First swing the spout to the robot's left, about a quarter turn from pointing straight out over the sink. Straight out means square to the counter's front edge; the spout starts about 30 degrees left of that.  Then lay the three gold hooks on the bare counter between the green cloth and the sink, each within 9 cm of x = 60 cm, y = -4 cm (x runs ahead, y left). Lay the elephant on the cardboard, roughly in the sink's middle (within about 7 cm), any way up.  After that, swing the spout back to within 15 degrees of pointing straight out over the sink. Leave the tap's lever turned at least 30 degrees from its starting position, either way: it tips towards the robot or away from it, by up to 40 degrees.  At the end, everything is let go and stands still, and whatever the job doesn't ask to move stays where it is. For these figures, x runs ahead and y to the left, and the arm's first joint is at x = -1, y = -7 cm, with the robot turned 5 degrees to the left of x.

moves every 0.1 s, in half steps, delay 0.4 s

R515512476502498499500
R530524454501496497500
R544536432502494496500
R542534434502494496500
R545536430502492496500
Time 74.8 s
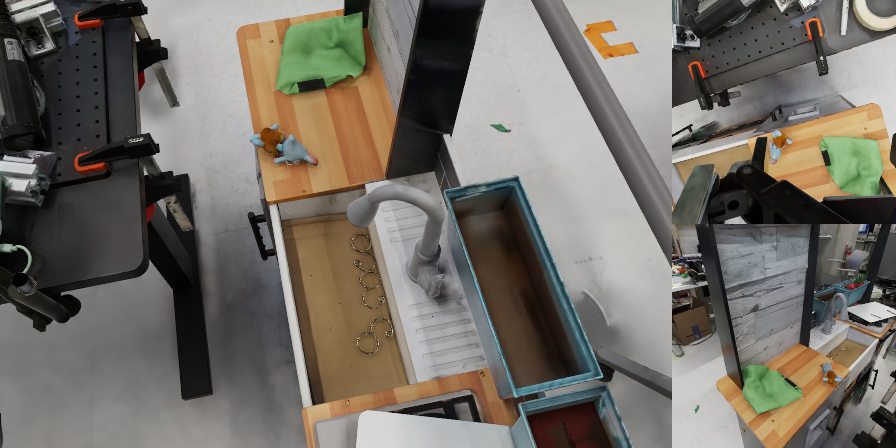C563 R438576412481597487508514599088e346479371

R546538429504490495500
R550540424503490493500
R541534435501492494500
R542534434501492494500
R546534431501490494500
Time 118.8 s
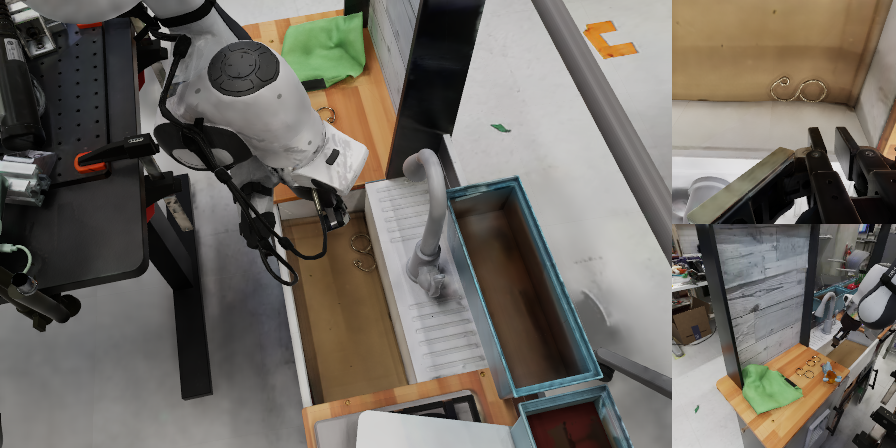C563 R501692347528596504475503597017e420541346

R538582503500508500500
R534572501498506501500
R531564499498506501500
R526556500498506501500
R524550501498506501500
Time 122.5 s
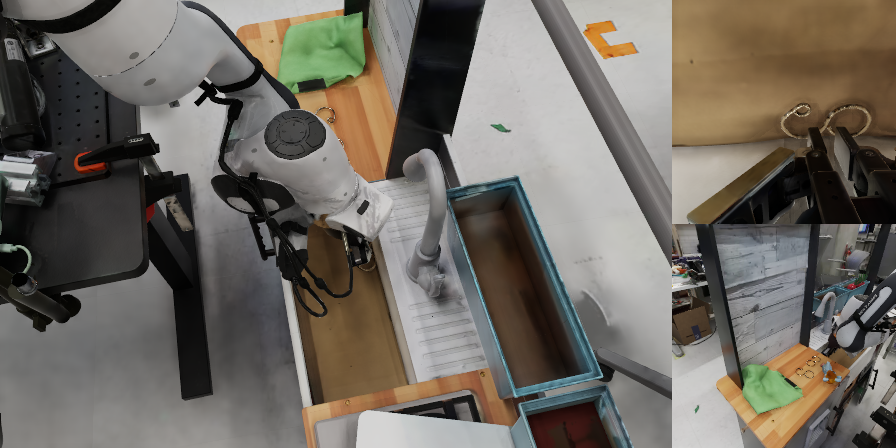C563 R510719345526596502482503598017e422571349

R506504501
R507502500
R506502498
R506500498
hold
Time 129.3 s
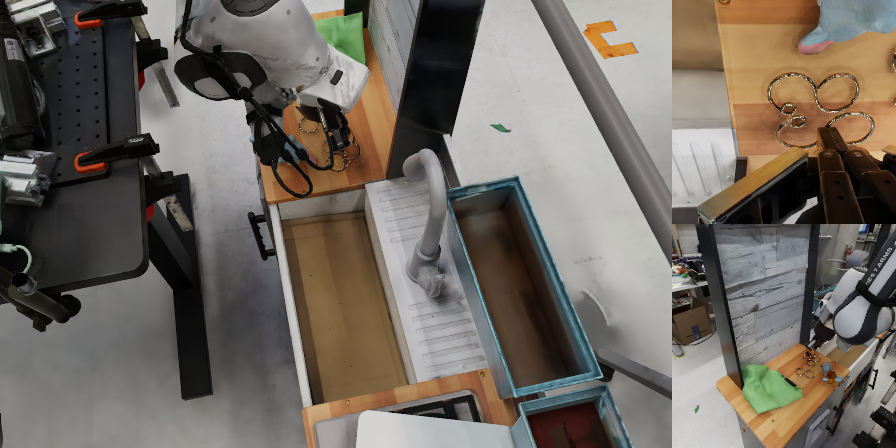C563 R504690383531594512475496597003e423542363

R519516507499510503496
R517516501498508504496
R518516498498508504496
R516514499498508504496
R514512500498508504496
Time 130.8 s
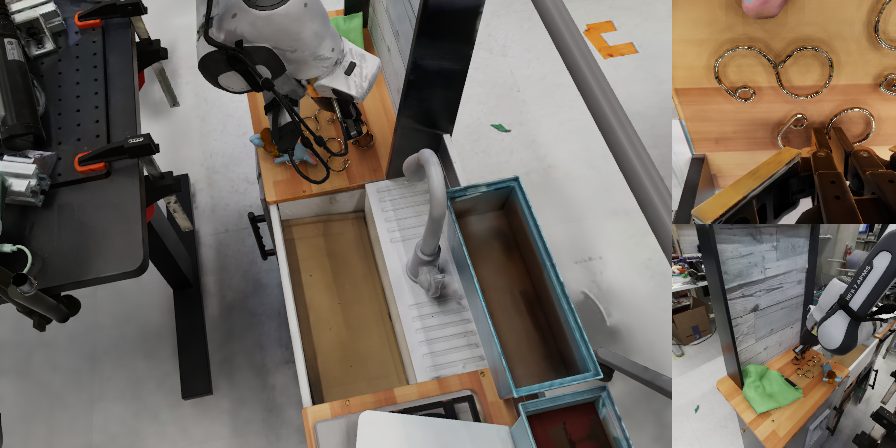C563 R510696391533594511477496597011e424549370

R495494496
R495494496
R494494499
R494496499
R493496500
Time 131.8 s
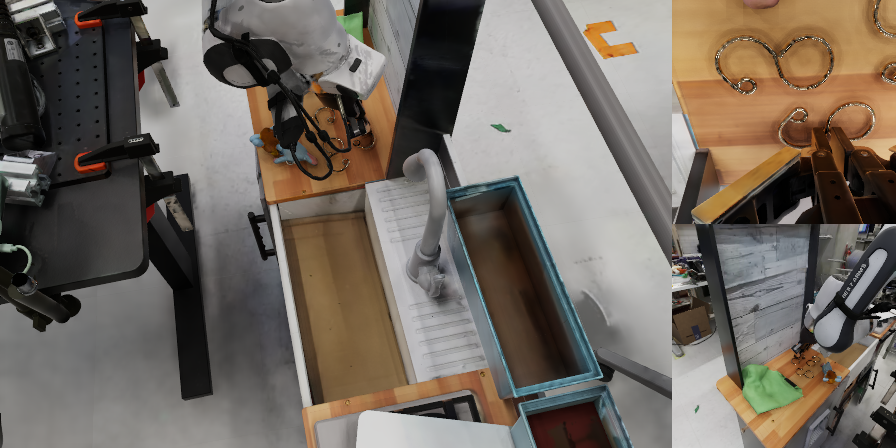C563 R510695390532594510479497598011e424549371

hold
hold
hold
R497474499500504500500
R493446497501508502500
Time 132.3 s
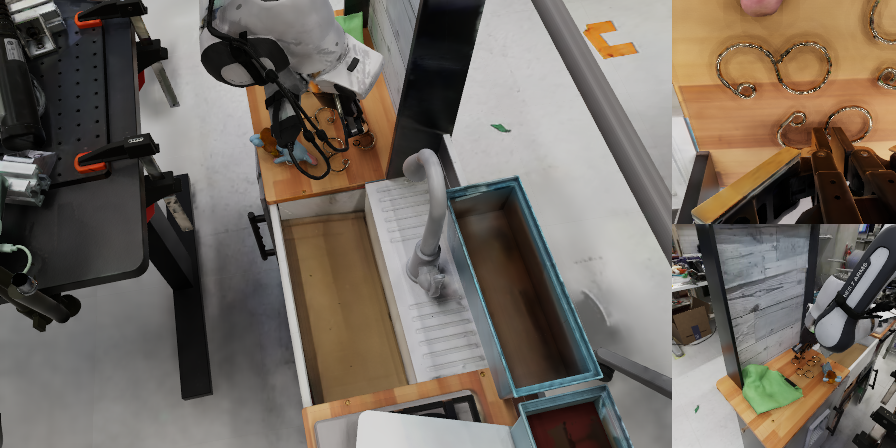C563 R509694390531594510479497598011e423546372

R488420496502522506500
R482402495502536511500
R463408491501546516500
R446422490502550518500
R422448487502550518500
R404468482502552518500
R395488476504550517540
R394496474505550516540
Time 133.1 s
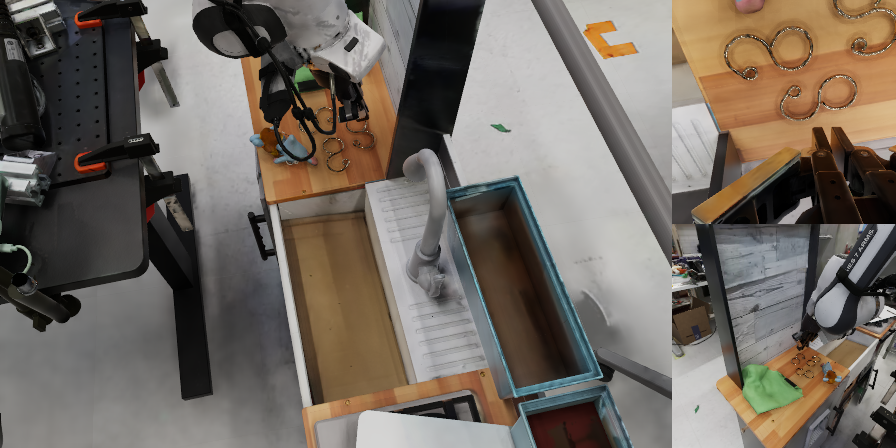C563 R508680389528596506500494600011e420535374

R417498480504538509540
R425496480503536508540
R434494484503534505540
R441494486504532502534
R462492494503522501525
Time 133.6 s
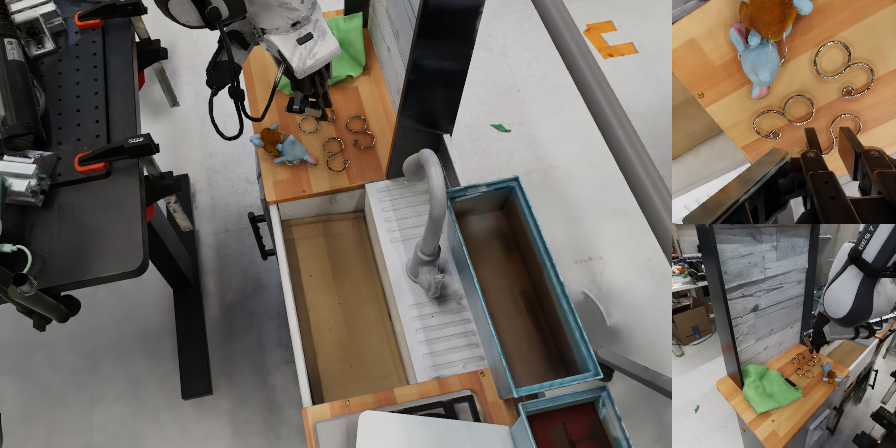C563 R490678385518598503531492595031e415524379

R470492498502518499516
R478492500503518498507
R481494500503518498500
R484494501505516497500
R489494502504512495500
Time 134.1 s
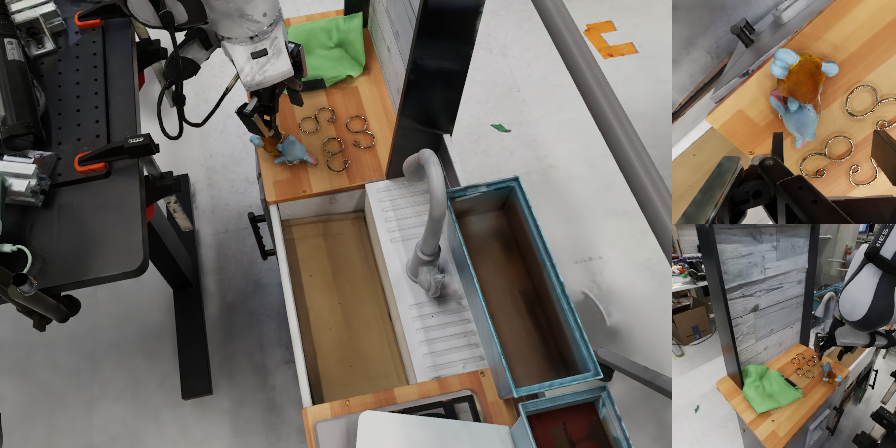C563 R478679382513599502547492588075e413520378

R491494501504512495500
R494494499502512496500
R496496501502512496500
R499494503502510496500
R505494504504506495500
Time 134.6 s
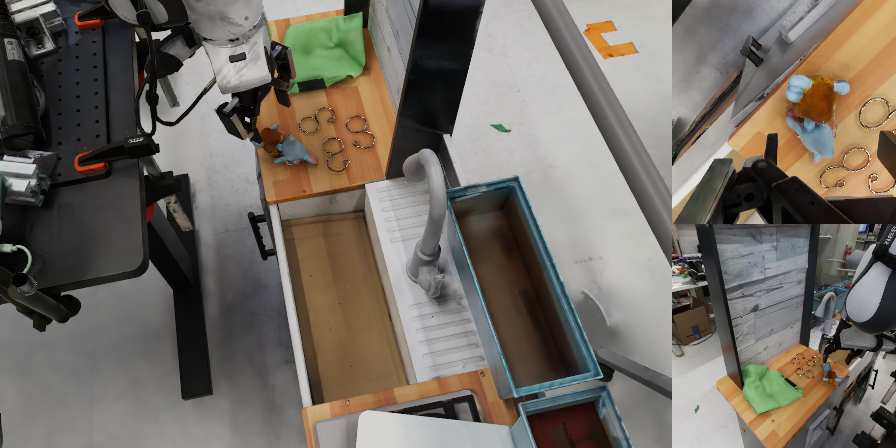C563 R472679381512599502555492583075e412518378

R511494505503504493500
R515494504503502493500
R515494504501502494500
R515494504501502494500
R516494506501500494500
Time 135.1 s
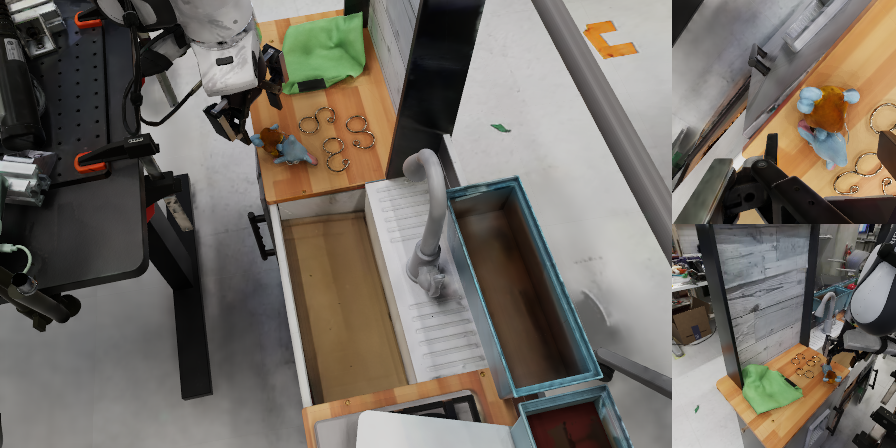C563 R469679380511599502559492580075e412518377

R513496506
R509498503
R507500500
R504502499
hold
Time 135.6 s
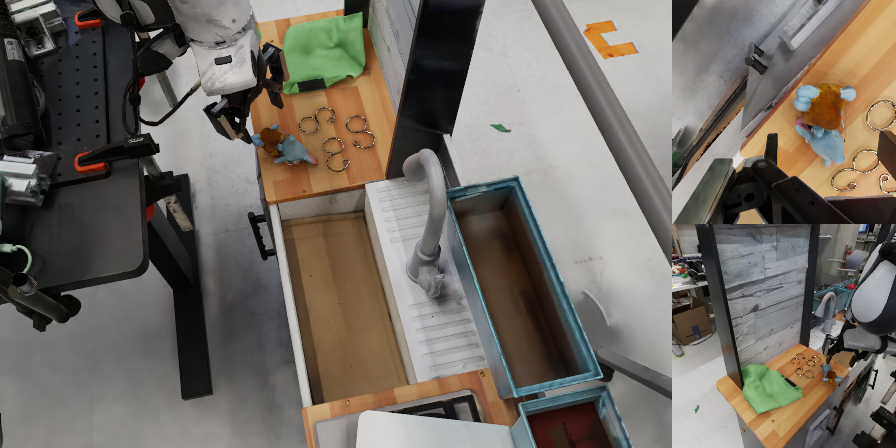C563 R470678381513599503559490580075e412517376

hold
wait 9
R503528501
R507548503
R509562503500498500500
R513566501499496498500
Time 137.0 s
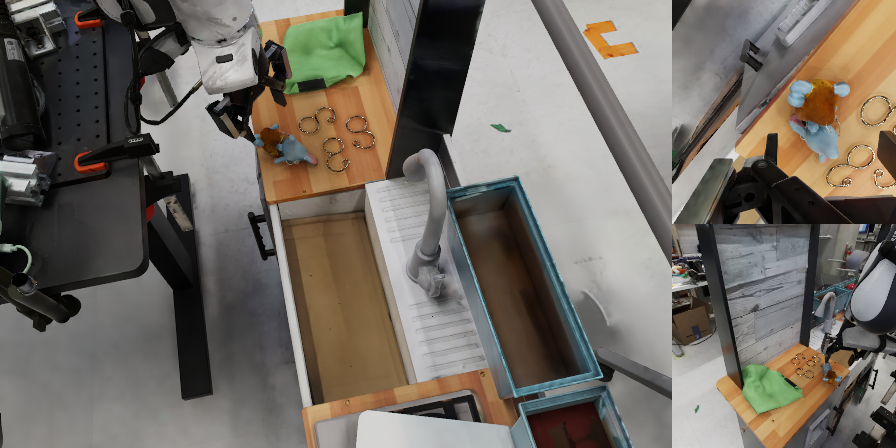C563 R471678381513599503559489580075e413519376

R512552499
R512544499
R512536499
R512532499
R511530498
R509530499
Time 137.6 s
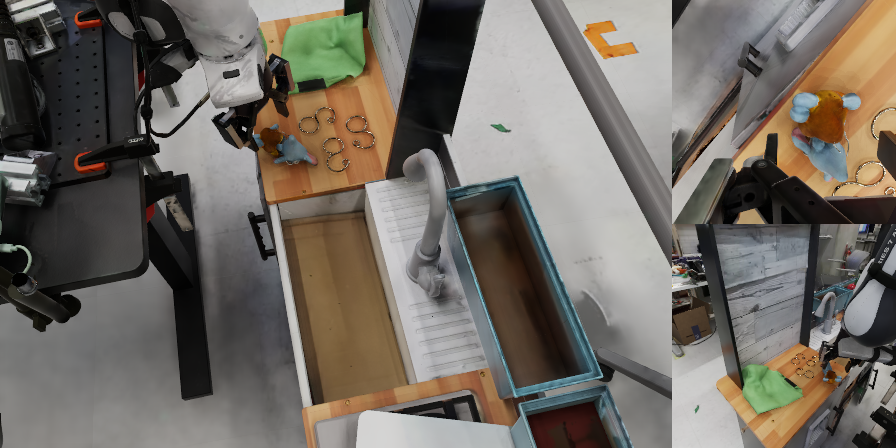C563 R472686381513599503559490580075e416525376

R509528499
R507528500
R506524498
R506518498499496498460
R506512498499496498460
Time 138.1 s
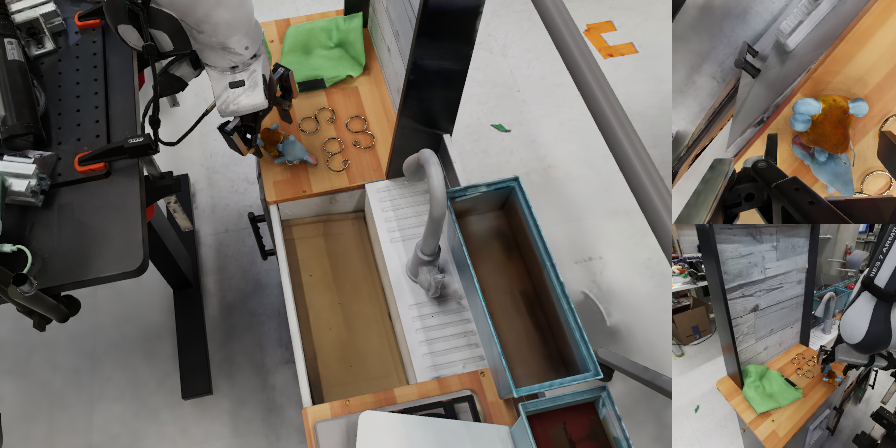C563 R473690382513599503559490580075e418529376

R505508497499496498460
R503506498499496498460
R503506498499496498460
R501506497500496500460
R501506497500498500464
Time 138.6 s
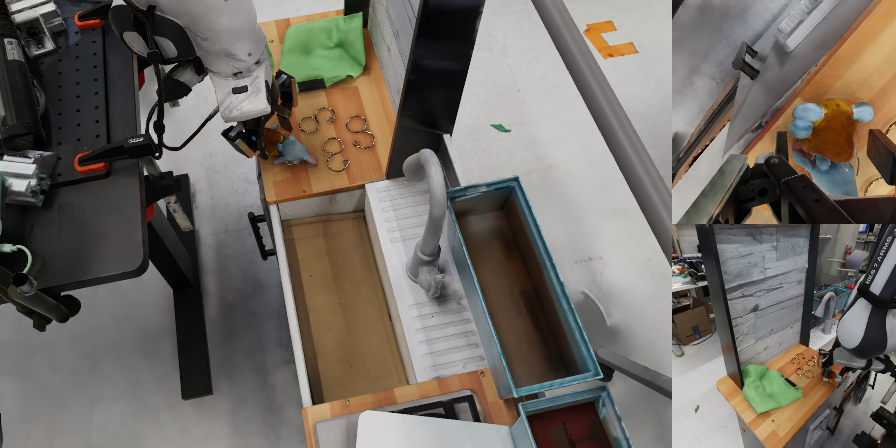C563 R473693382513599503559490580053e419531376

R501504497500500500464
R500502500500500500464
hold
hold
hold
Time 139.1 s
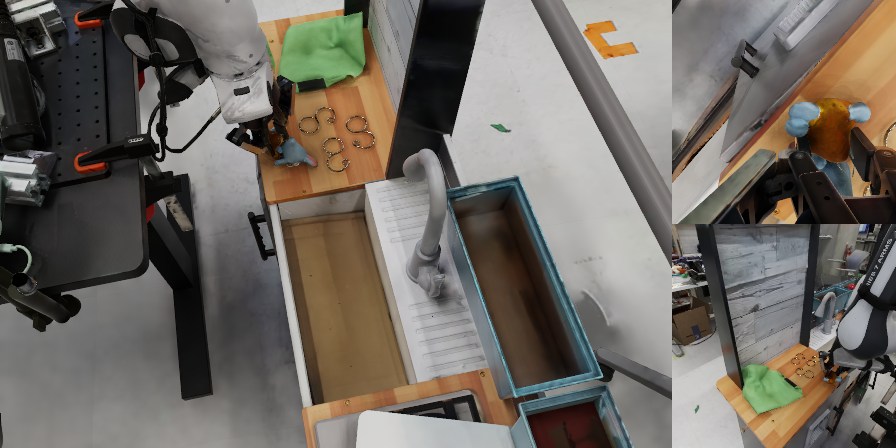C563 R474693381513599503558490581036e419531376

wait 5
R504470488499496503490
R511438476499490503490
R522432450499482506490
R528430426499476510490
R530436408500472514490
R521450424499478513490
R521464424499478513490
R518478426499476513490
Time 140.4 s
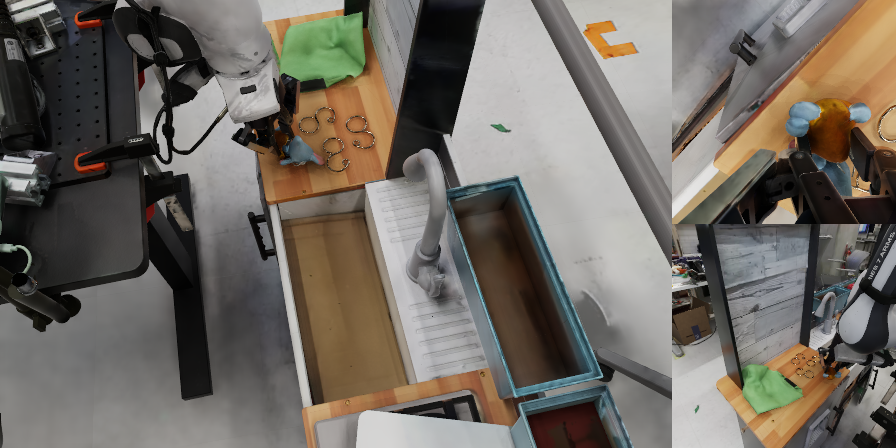C563 R477689378514599503552490585035e418529373

R522486421497474514490
R518488433498480511490
R522496425498480511490
R524504424498478511490
R529512414496474512490
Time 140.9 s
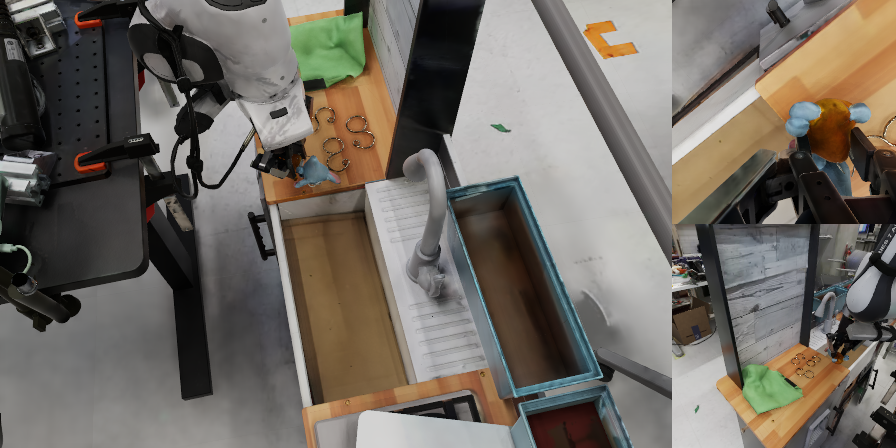C563 R483684364509600504541493591035e417526364

R525512429497480509490
R524522427497482509490
R524532427497482509490
R525540421497480509490
R522534435498484508490
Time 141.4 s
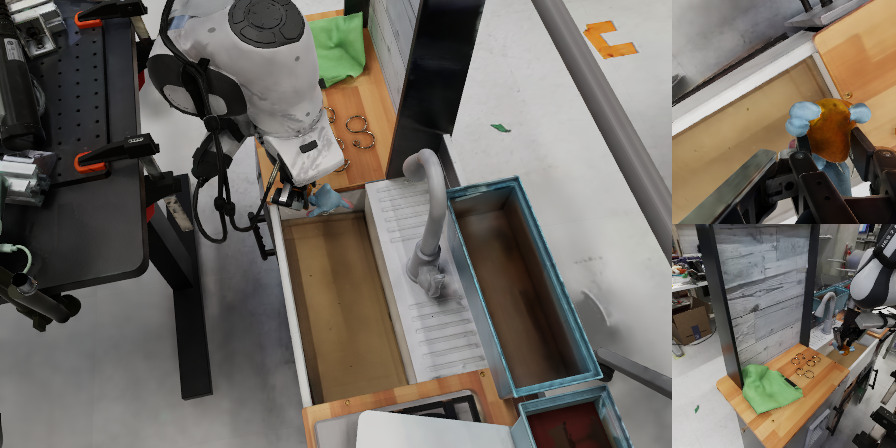C563 R488684349503600503527496596035e418529356

R521546438498488508490
R520556439498490508490
R520566439497490507490
R517556450497492507490
R516560451499492506490
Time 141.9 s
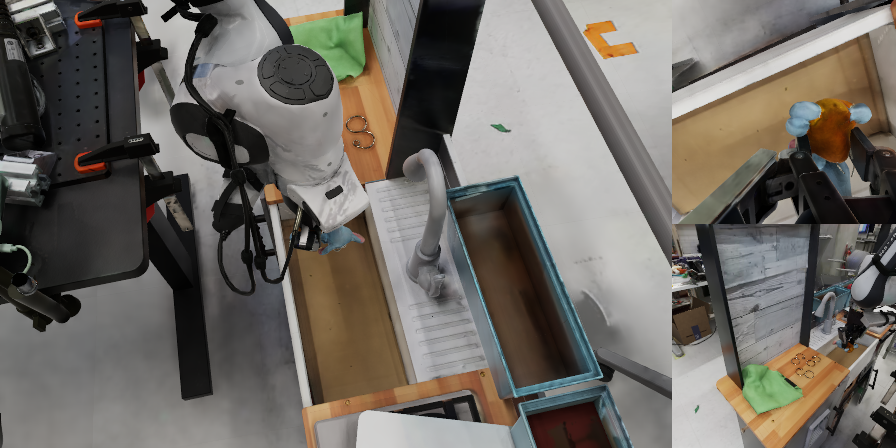C563 R491691337501600502518498598035e420537350

R516558456499494506490
R516554458499494506490
R515550461499496506490
R514542467498496504490
R511534476498496504490
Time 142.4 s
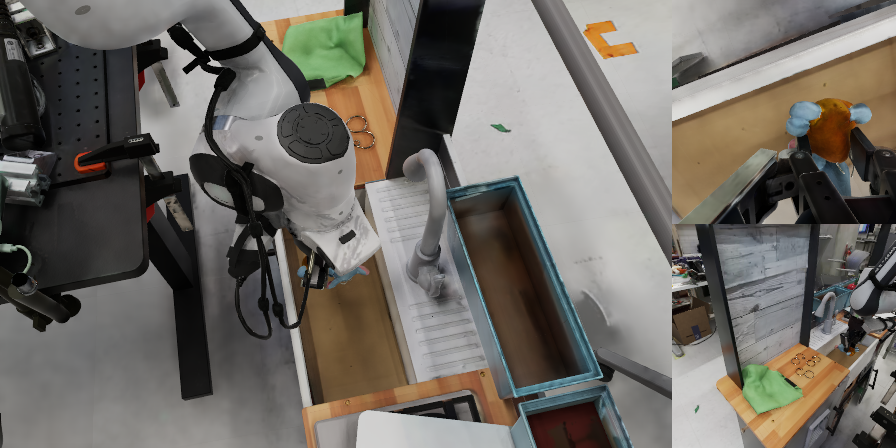C563 R493701329499600502514498599035e421548346

R509528485
R507522488499496506490
R506518491
R503514491
R503514491
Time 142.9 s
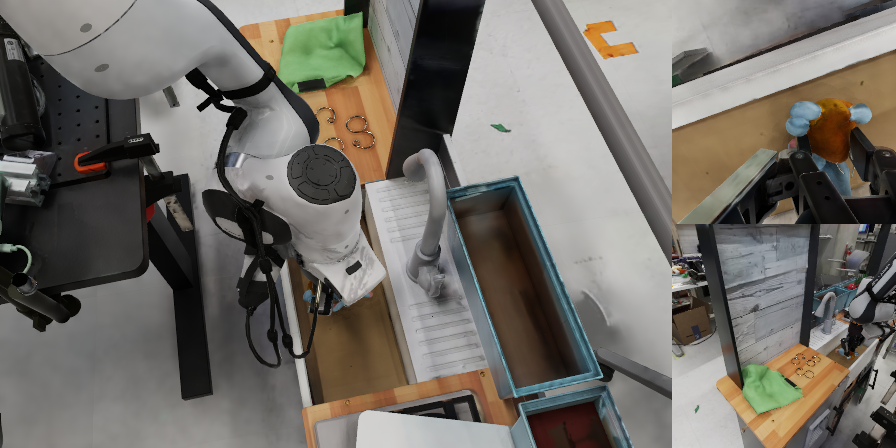C563 R495710323499600501512499599035e422558343

R501514490
R502508492499498506528
R500502493499498506528
R500498493499498506528
R498496494499498506521
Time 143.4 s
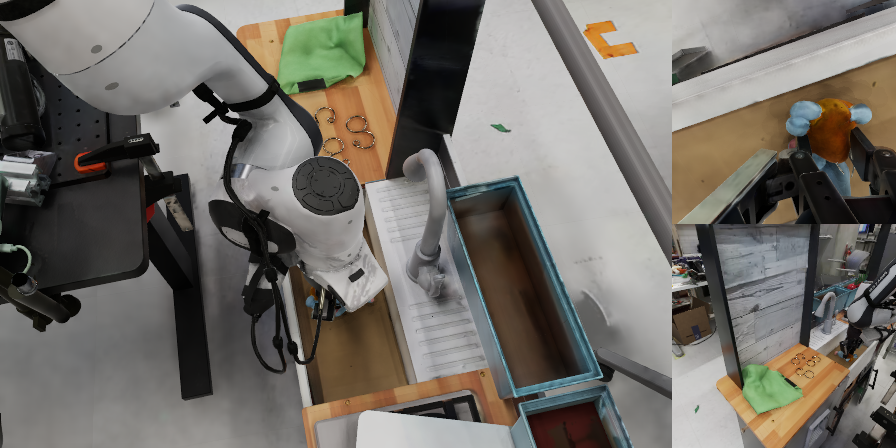C563 R495715322499600501511499599035e422563343

R498494494499498506512
R498494494
R498494494
R499496496
hold
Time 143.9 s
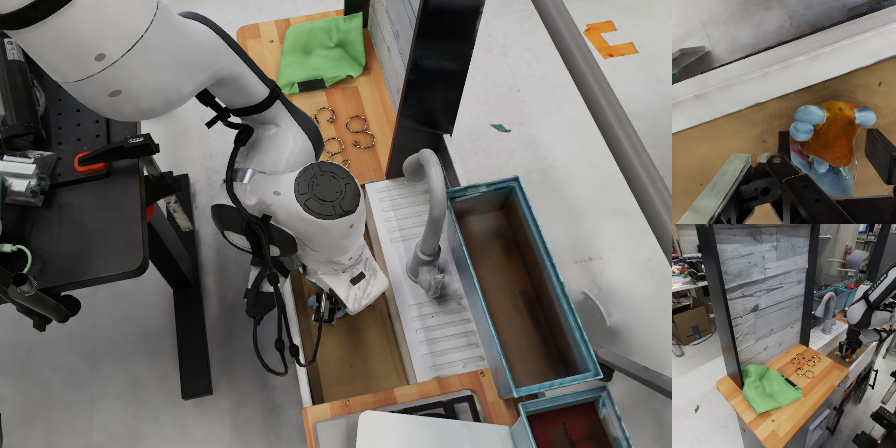C563 R496716322499600501511499599061e421565343

hold
hold
hold
hold
hold
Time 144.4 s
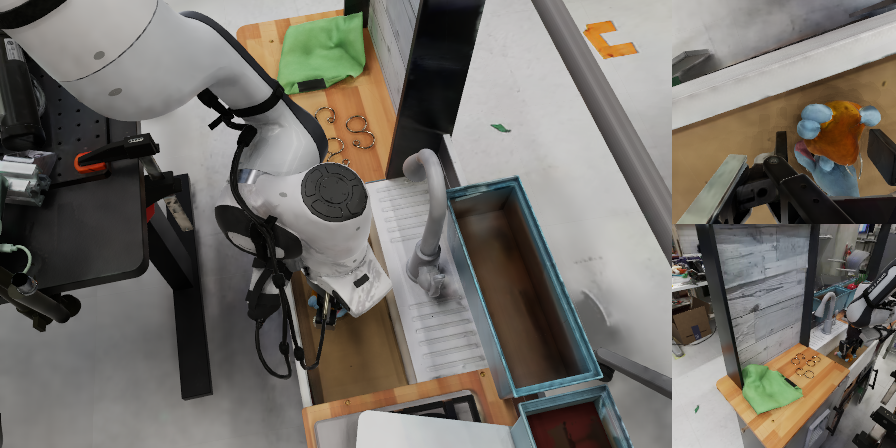C563 R496715321496600501511499599063e421565343

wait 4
R498462501
R498424501
R503384508501502494500
R502352518502502492500
R503332534504502485500
R504326550506502477500
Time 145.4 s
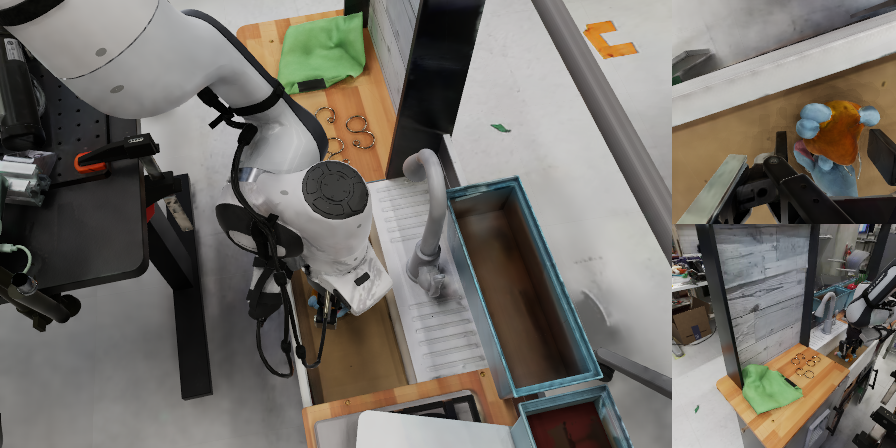C563 R496714321497600501510500600063e421562343

R503328563508504473460
R502330568509504470460
R501332567511504469460
R503332563510504467460
R511334560510502467460
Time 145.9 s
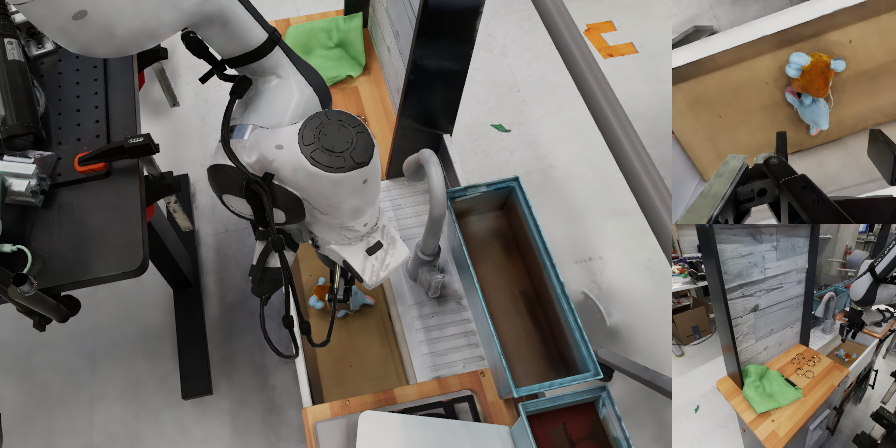C563 R503690324506600500509499600060e420544344

R519338557508500468469
R534346559508500468478
R548352557506500470488
R564368553506500472500
R576382550505500475500
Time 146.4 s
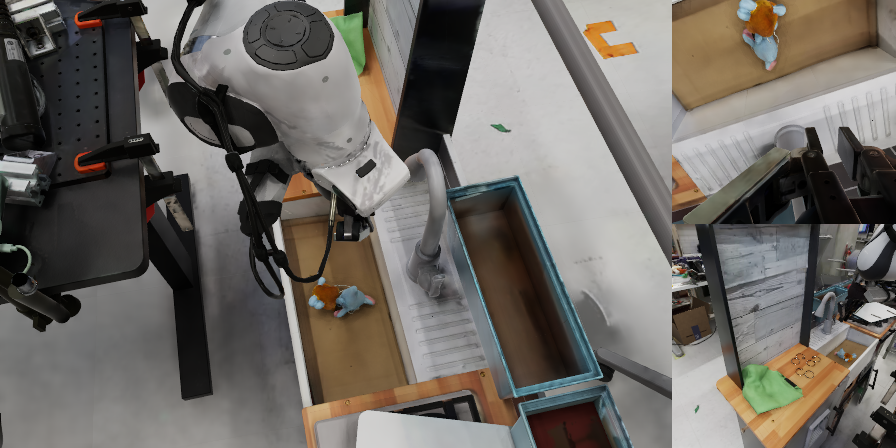C563 R510663335525597504510493599012e413524345

R585416537506500479500
R594446526504502485500
R580472516503502491500
R572508510504504495500
R563530504502504496500
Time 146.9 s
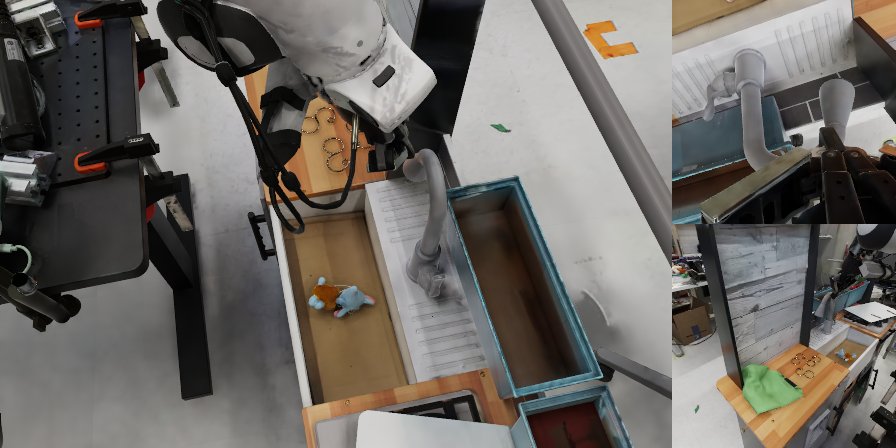C563 R523641344539592507506489599000e409515347

R557542499
R545534499
R534530497
R527524497
R521520496
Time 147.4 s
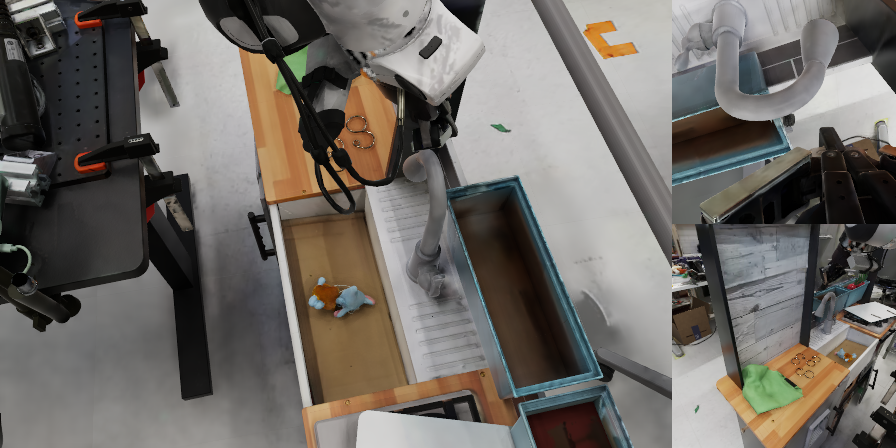C563 R533639346542590508505489599000e411518348

R518518495
R516516495
R514514496
R514514496
R514512496
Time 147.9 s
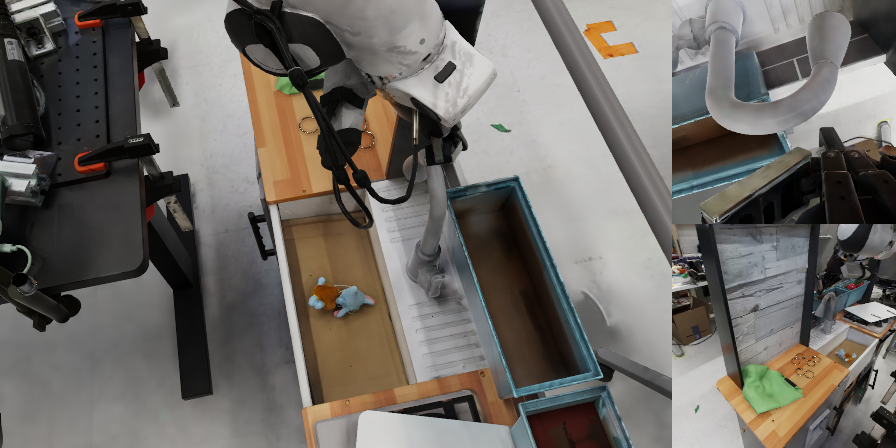C563 R537645346542590508506488599000e415525348

R514506496
R512502497
R512498497
R511496498
R509496496
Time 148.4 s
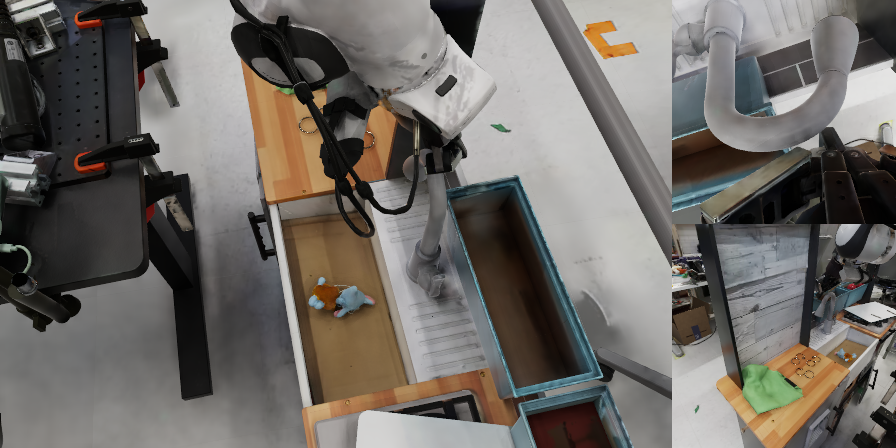C563 R538649346542590508506488599000e416528348

R509496496
R508496497
R506498498
R504498499
hold
hold
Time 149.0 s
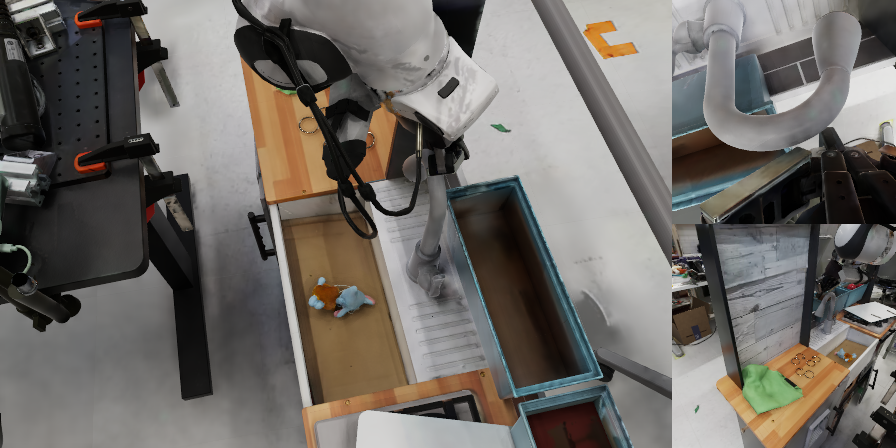C563 R538649345542590508506488599000e416529348

R476502499498494501500
R450504500495488503500
R425504495493480507500
R404500489491476508500
R389492477489472509500
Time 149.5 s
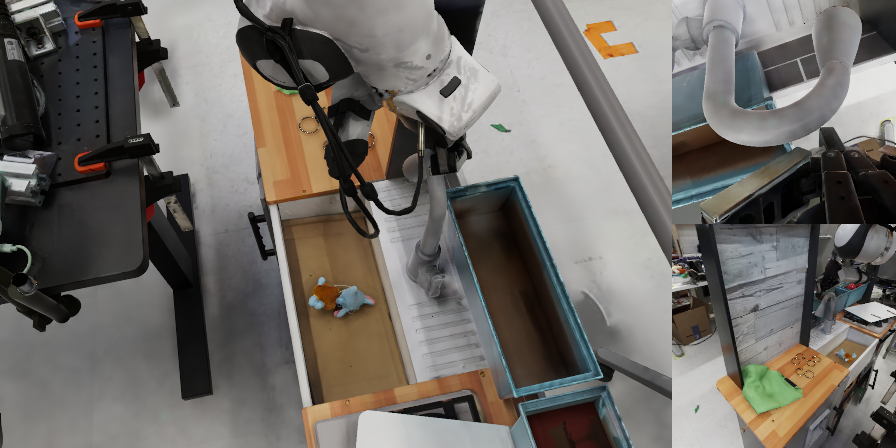C563 R539649346543590508507488599000e416529348

R385486471489470509500
R390482465491470511500
R402482464492472510500
R417480469493474507500
R436482483497480507500
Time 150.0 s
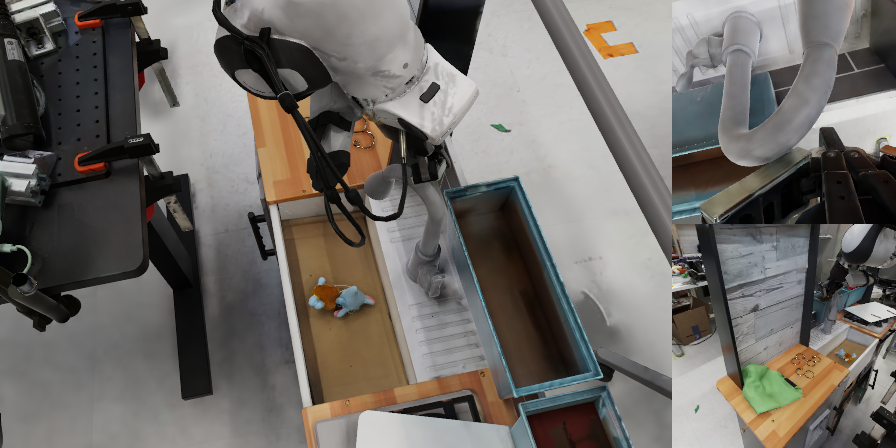C563 R530652342539592506497495600000e414526346

R446482488499482506500
R456482491499484506500
R460482490499486506500
R462482489501488504500
R462482489501488504500
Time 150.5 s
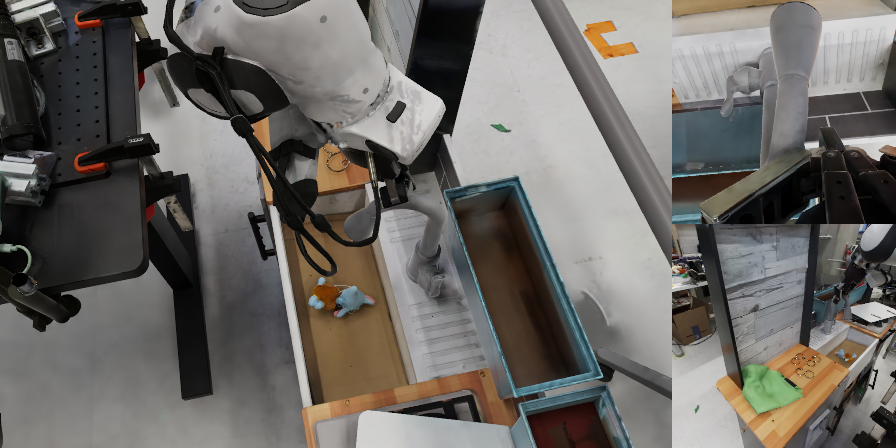C563 R520652335536593506487499599000e410521341

R462484489501488504500
R462482489499488506500
R464482493501488504500
R467482500501490504500
R467482505502490506500
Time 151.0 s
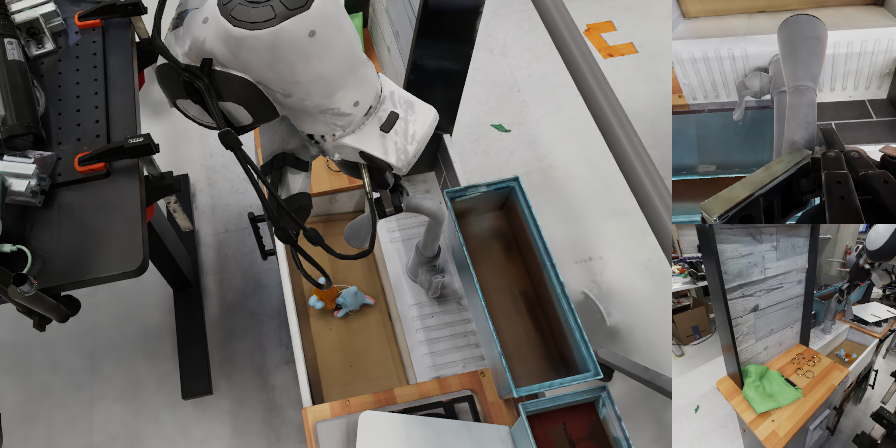C563 R519652332536593506484500599000e409520339

R468482507502492506500
R469480508502492506500
R469480508502492506500
R469480508502492506500
R473482506501494504500
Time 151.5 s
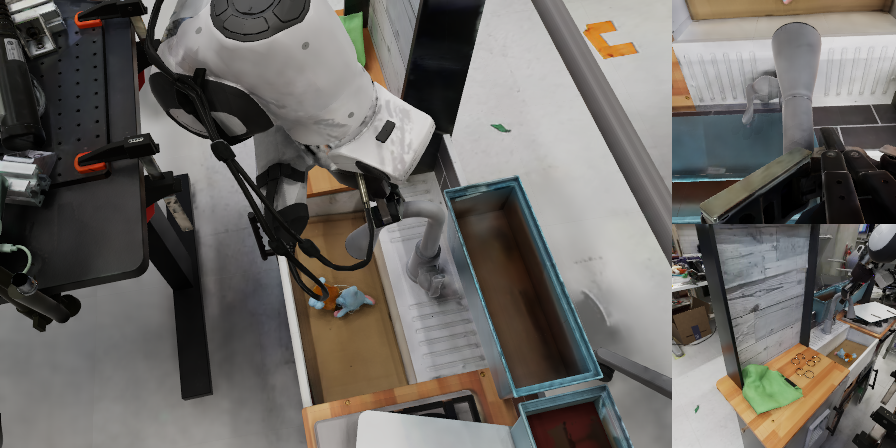C563 R518652329536593505482501598000e408520337

R479486504
R488492503
R495500503
R502504503
R506506501
